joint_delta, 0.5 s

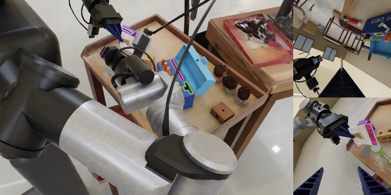R joints -47 -81 64 -140 -59 5 -39, 284 5 298, 31 90 -32, 58 -44 -68, 67. L joints -44 66 -45 -85 144 65 -24, 367 97 252, -8 -90 -43, 90 13 -43, 2. Camera -23 -537 853, 39 48 -79, 78 -63 0

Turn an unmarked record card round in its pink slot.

R638604329560461590831501 L500500500501500501500498
